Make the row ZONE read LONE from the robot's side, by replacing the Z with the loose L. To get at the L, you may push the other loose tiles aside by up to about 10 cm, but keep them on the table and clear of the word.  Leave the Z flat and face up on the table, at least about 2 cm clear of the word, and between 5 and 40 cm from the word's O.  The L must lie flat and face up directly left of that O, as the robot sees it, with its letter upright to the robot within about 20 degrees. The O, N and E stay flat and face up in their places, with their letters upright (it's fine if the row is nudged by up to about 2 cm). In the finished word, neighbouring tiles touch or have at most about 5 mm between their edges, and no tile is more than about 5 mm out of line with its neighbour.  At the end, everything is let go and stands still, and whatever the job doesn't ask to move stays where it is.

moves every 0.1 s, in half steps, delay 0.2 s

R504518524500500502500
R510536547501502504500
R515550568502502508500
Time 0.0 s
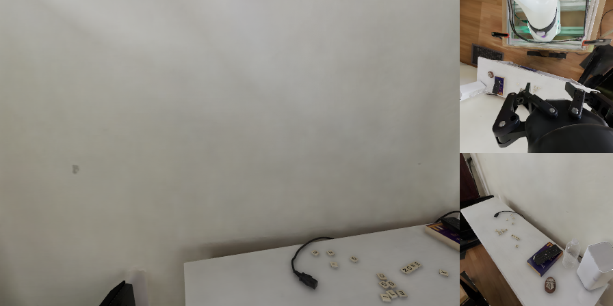C518 R598526323524597495414519454088e649438231

R521560583502504508500
R525562589502502508500
R523562589501502506500
R523562589501502506500
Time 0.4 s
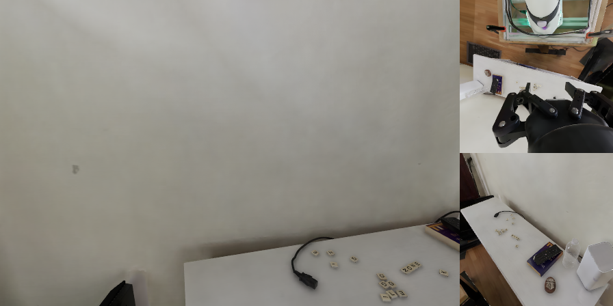C518 R599532331521598496412517455088e647436235

R523562591501502506500
R523560589501500506500
R523560591501500506500
R522558594502500508500
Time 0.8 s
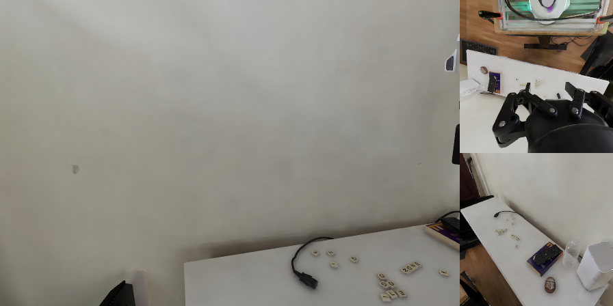C518 R602541342517599496410514458088e641431245

R520556594502500508500
R521556598501500506500
R521556598501502506500
R521558598501502506500
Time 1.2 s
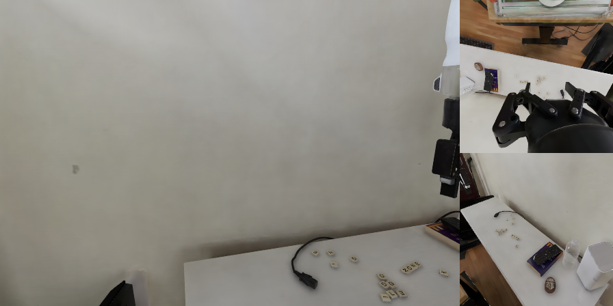C518 R605551354512599497409510459088e636427260

R521560600501500506500
R522560602501500506500
R521560600501500506500
R521560600501500506500
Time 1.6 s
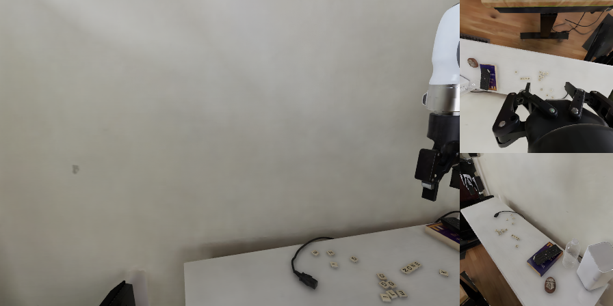C518 R607559364508600498408507461088e632425273

R521562600501500506500
R518558595502500508500
R513546575501500506500
R511540567501500506500
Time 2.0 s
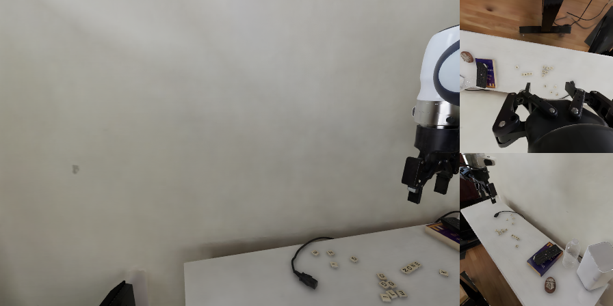C518 R610567375506600498408504462088e630427288

R507532560501500506500
R506526556504500507500
R507522552503502505500
R507520546503500505500
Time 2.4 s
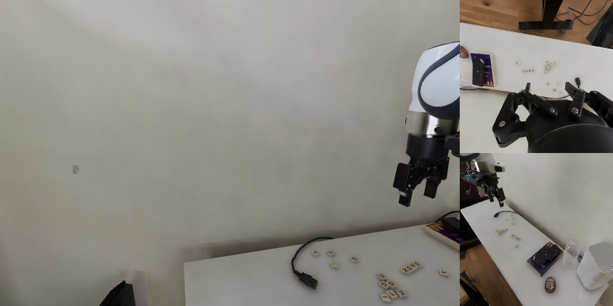C518 R611573383504600498407503462088e628430298

R508516539
R507514535
R506512533503500505500
R506512533
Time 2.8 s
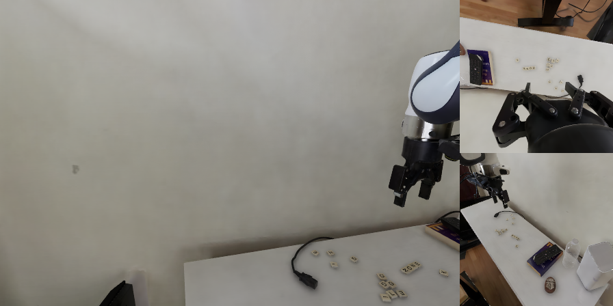C518 R612576388502600499407502463088e627432304

R506512532
R505508528
R504504524
R503502520
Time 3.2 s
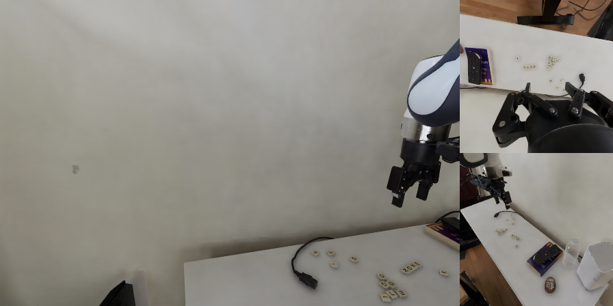C518 R612578389501600499407501463088e627432306

R503500518
R502498516
R503500514
R502500510
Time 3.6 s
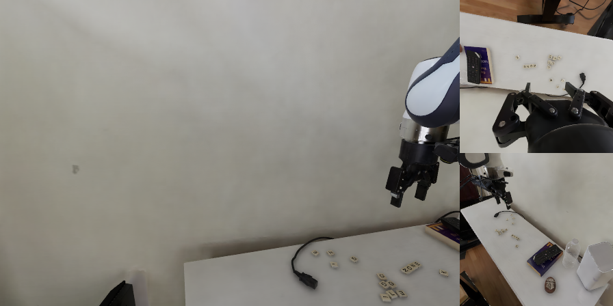C518 R612578391501600499407500463088e627433307

R501502504
hold
hold
hold
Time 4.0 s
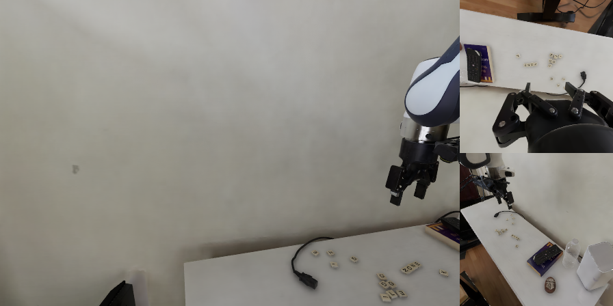C518 R613578392500600500407500463088e627433308

hold
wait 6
R504514499500484500460
R505528497500468500460
R509544496500454500460
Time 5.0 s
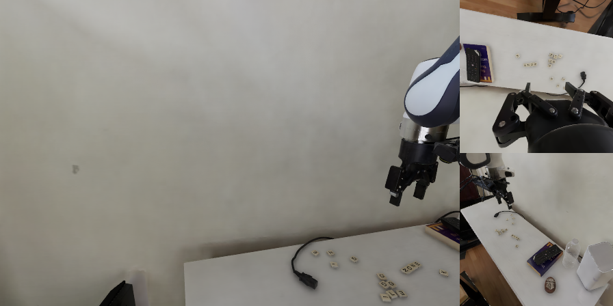C518 R613578392500600500408500462086e627434308

R513554495498448500460
R515558492498444499467
R515558492500444498476
R513556495500442498485
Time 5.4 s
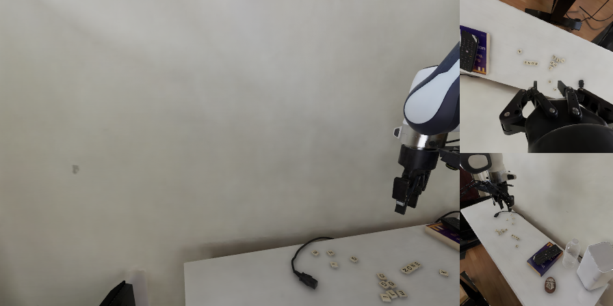C518 R613583392499600500418500443052e627435311

R513556495501442498494
R514554497501440498500
R516554496501440498500
R516554496500440498500
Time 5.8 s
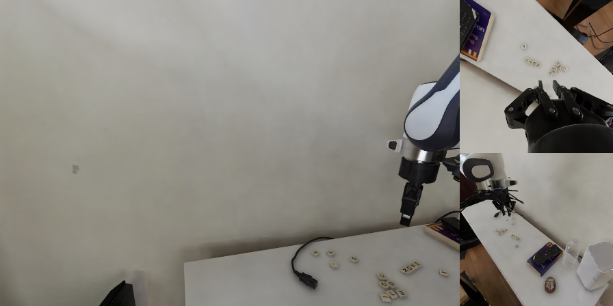C518 R615591391499600500437499423033e628439317

R516554496500440498500
R514554498500440500500
R513556501502440500500
R513556503502440500500
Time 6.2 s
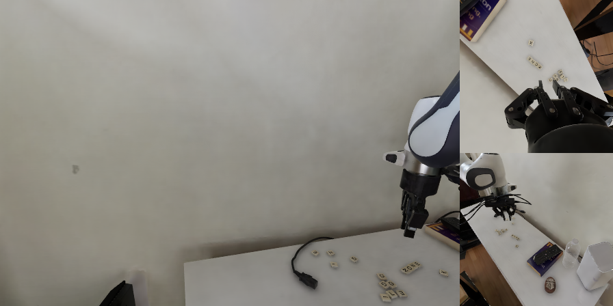C518 R616599390500600499462499408032e629442322

R513556503501440498500
R511556503500440498500
R509556504500440500500
R507542504500458500500
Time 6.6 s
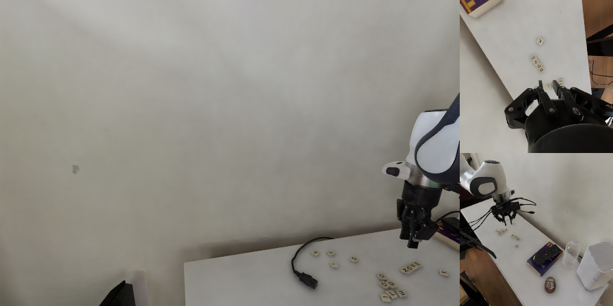C518 R618607389500600499494499400032e632447328

R507540504502460500500
R507536504502462500500
R507534504502462500500
R509526504501472498500
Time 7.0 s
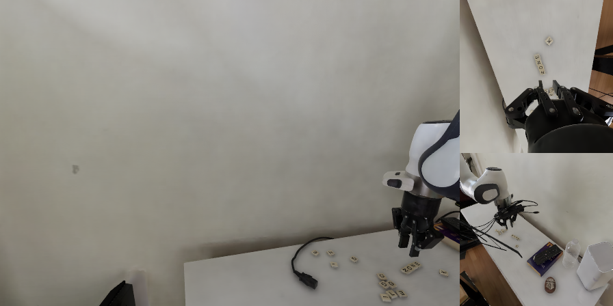C518 R619612389499600499513499401032e634451332

R509524504501476498500
R509522504501476498500
R511524503501474498500
R513524503501474498500
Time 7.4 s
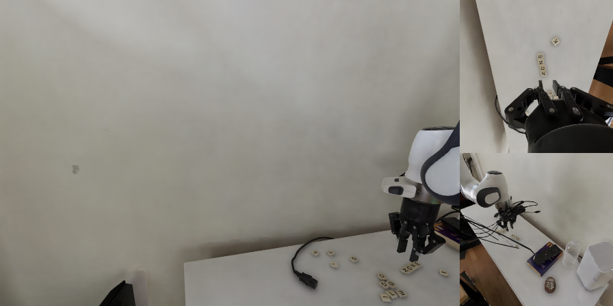C518 R619616389499600499526499403032e635454335

R513526503501474498500
R513522503502480500500
R511516503502486500500
R511510503501492498500
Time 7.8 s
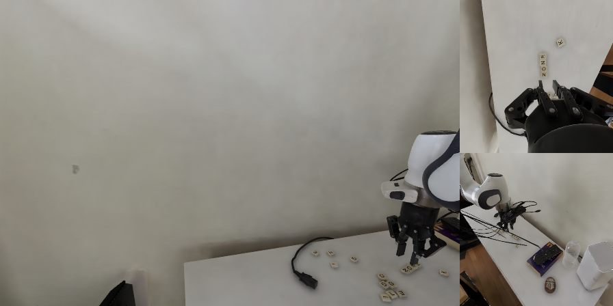C518 R619618389499600499536500407032e635455336

R509506504501494498500
R507504504
R507504502
R506504500
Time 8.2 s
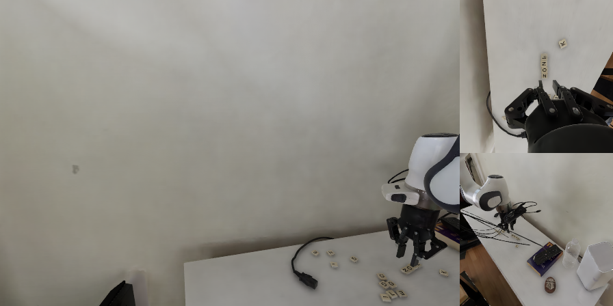C518 R620619389499600500540500408032e636457337

R504504499
hold
hold
hold
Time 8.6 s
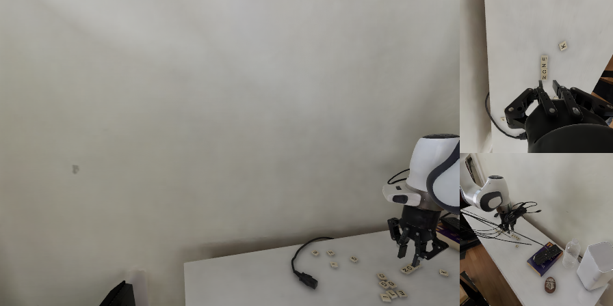C518 R621620389500600500541500409032e636457337

hold
hold
hold
hold
hold
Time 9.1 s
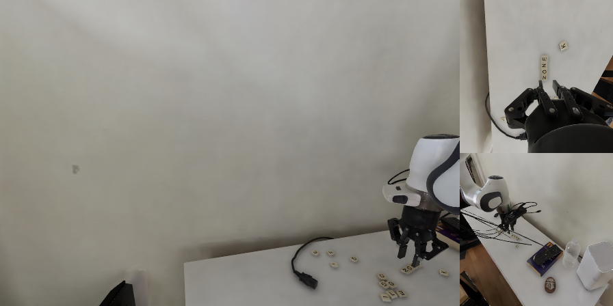C518 R621620389500600500541500409032e636457337

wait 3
R499512502
R499524502500502500500
R497534503
R497538503498504500500
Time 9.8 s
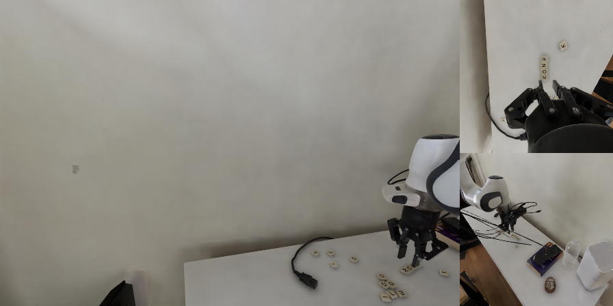C518 R621620389500600500540500409032e636457338

R497536503
R497532505
R499528504
R499526504
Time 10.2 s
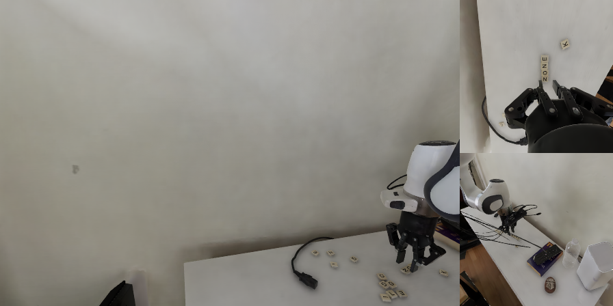C518 R621625389500600499539499408032e635461340

R499524502
R499520502
R499514502
R499510502
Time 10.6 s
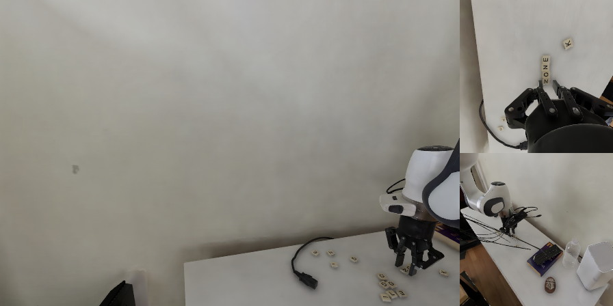C518 R621628389500600499539499408032e634463342

R499506502
R499504502
hold
hold
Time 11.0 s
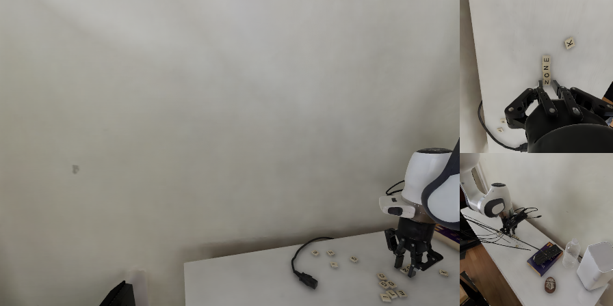C518 R621629390500600499539499408032e634464343

hold
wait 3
R500500500500500500467
R500500500500500500467
R500500500500500500471
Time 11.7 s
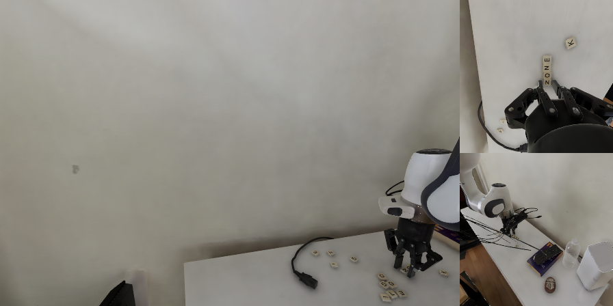C518 R621629390500600499539499408031e634465343

R500500500500500500480
R500500500500500500483
R500500500500500500483
R500500500500500500483
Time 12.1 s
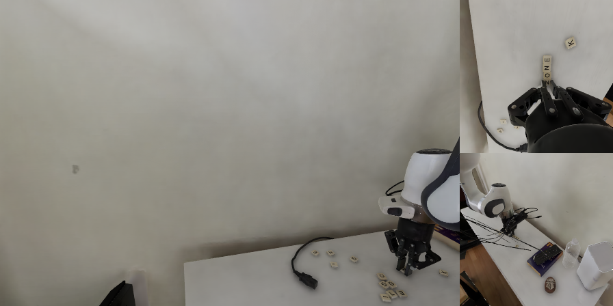C518 R621629390500600499539499408017e634465343

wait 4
R498490499
R495480497
R493466481500506500490
R495452466500510500490
R492454442500512500490
R491460426500512500490
R492468420500510500490
R495474431500508500490
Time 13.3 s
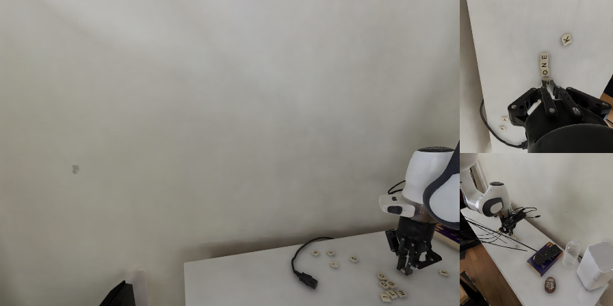C518 R619627387500600500535500406017e633463341

R498484445500508500490
R502490458500508498490
R504494466500508498490
R503498470500508498490
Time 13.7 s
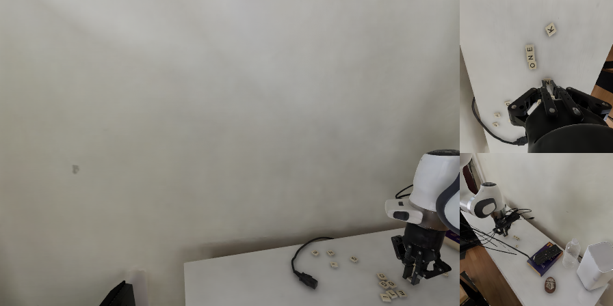C518 R618627379500600500531500405017e630461340

R501500473500506500490
R502502475500506500490
R501508481
R502512485
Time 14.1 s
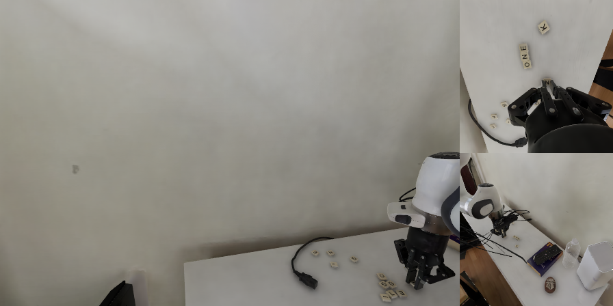C518 R618627376500600500529500404017e627461340

R503508487
R502506491
R502500493
R503498495
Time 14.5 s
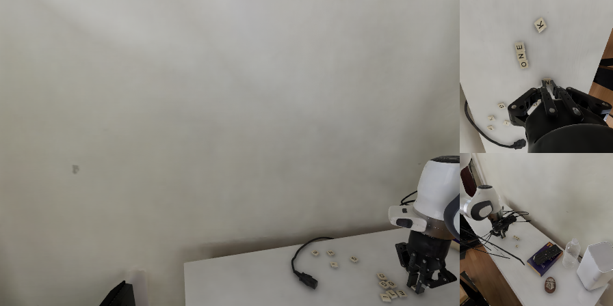C518 R618629375500600500528500404017e626462340

R503498495
R503498495
R501498496
R501498496
R500498494
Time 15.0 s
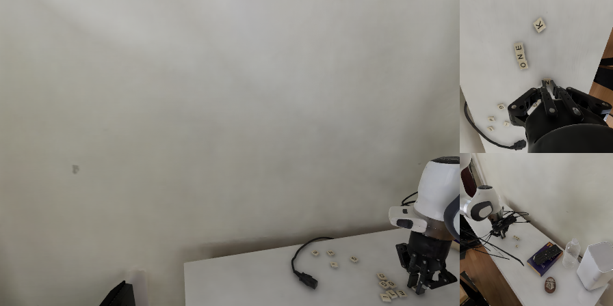C518 R618629375500600500527500404017e626462341

R501498496
R501498496
R503498495
R501498498
